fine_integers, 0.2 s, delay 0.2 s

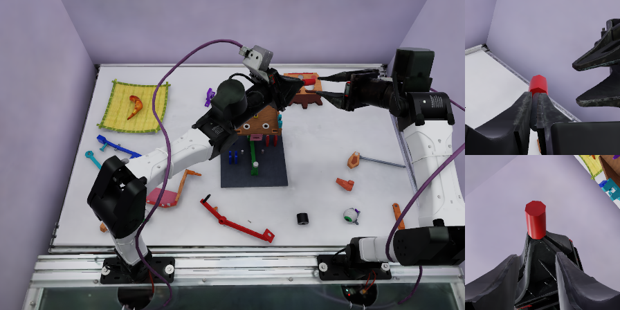R 348 -177 374, 66 57 -48, -61 3 -79, 28. L 363 -116 368, 59 -79 19, -78 -49 39, 7. Camera -164 54 954, 49 -2 -87, -2 -100 1
34786,-17718,37420,-16634,12600,-2525,2791,36289,-11638,36811,14959,-4017,14811,738

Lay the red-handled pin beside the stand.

34132,-17745,37839,-16674,12354,-2507,2832,36289,-11638,36812,14959,-4018,14811,0
